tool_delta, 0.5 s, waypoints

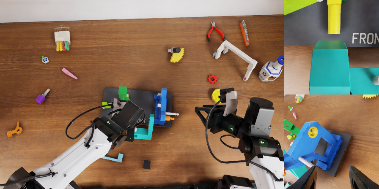R 202 739 237, -62 53 58, 78 52 35, 39. L -71 831 195, -1 95 30, 100 3 -8, 14. Camera 906, 1 93 36, 100 -1 0

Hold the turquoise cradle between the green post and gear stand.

R500500499500500500501 L533513503496501501486
